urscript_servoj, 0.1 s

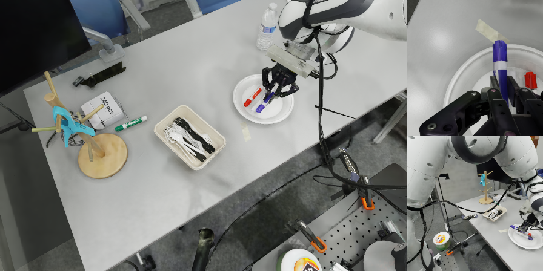R joints -11 37 -4 -103 33 120 36, 584 -48 88, -13 49 -86, 95 30 3, 17. Camera 265 411 827, 38 -24 -89, -53 -85 0
servoj([-0.1879, 0.6397, -0.0675, -1.7999, 0.5702, 2.0868, 0.6369])
rq_move(207)

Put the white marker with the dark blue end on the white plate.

servoj([-0.2186, 0.7214, -0.0875, -1.6978, 0.5353, 2.0325, 0.6276])
rq_move(255)
